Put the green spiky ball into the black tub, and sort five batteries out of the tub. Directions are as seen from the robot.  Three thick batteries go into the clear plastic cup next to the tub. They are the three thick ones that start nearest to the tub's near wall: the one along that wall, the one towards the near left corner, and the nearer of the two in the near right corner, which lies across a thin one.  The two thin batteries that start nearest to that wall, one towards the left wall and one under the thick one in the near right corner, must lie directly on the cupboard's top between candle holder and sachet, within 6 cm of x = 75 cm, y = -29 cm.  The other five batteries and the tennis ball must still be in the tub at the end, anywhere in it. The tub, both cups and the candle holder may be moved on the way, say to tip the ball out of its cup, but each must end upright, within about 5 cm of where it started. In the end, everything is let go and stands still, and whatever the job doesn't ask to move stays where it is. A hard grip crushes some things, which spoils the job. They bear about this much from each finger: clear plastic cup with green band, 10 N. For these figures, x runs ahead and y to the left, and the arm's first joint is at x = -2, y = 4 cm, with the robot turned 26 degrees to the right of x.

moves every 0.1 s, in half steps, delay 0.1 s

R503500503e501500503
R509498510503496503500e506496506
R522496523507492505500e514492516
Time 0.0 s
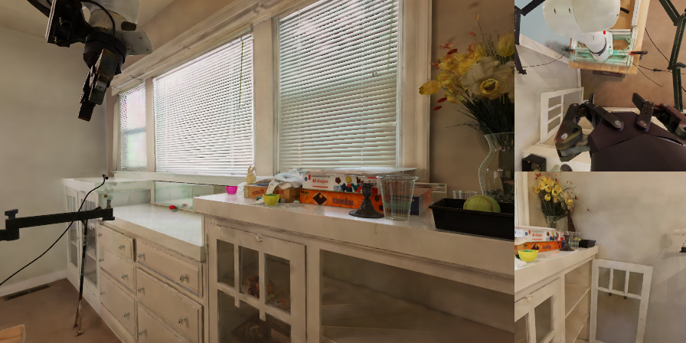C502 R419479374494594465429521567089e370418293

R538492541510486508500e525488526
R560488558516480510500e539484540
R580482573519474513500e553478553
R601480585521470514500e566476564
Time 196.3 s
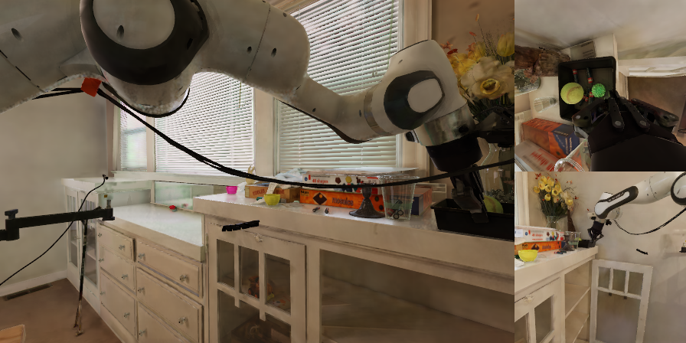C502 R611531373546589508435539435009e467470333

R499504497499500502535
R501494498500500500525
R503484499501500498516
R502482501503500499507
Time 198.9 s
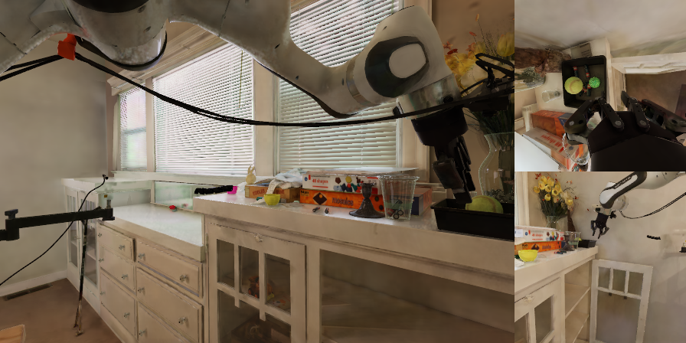C502 R601520371544589509434539436045e459452331

R503494499
R503494497
R501496496
hold
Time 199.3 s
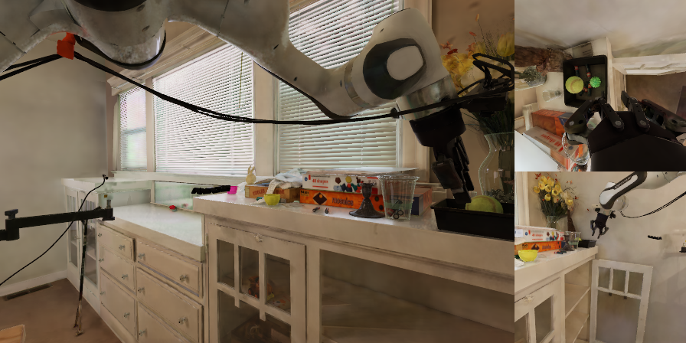C502 R601520371545589508435539435045e459452331

hold
hold
hold
hold
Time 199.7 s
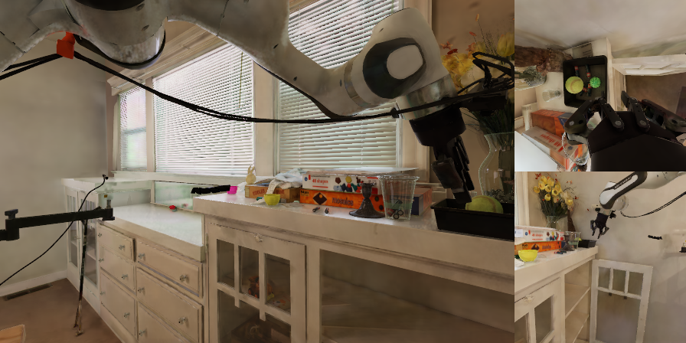C502 R601520370545589508435539435045e459451331

hold
hold
hold
hold
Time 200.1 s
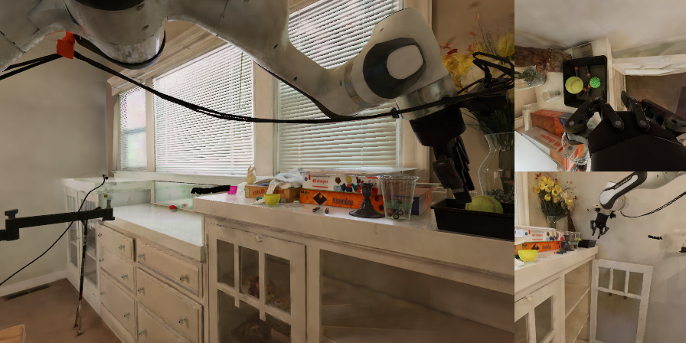C502 R601520370545589508435539435045e459451331

hold
hold
hold
hold
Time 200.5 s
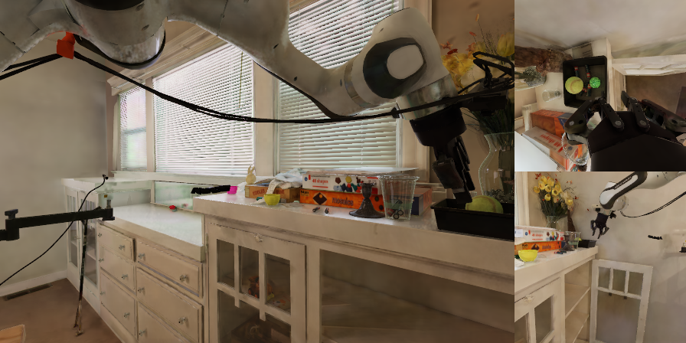C502 R601520370545589508435539435045e459451331

hold
hold
hold
hold
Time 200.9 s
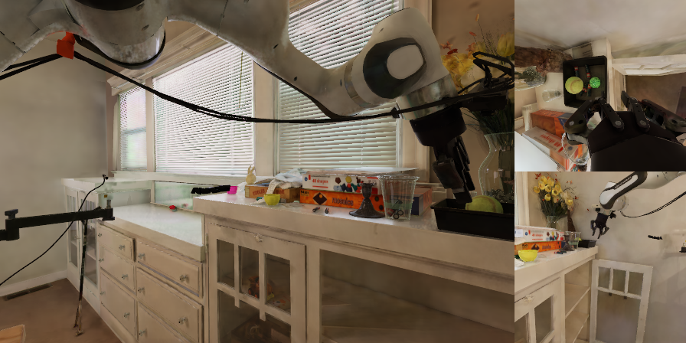C502 R601520370545589508435539435045e459451331

done
